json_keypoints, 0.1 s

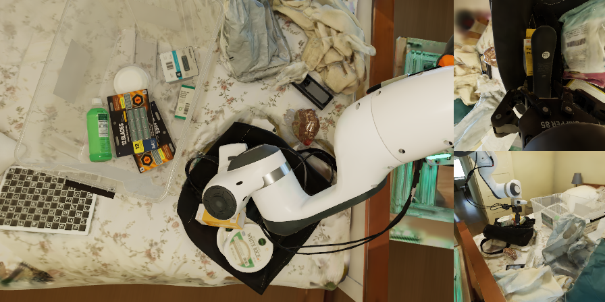R 526 177 107, -19 -33 -93, 46 81 -38, 70. Camera 582 269 1038, 2 -13 -99, -99 -16 0
{"arm": {"points": [549.4, 215.7, 217.6, 505.6, 140.5, 123.6, 546.5, 212.8, 89.6]}}

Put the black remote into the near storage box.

{"arm": {"points": [545.8, 213.9, 218.3, 513.5, 156.8, 114.8, 536.5, 197.4, 97.2]}}
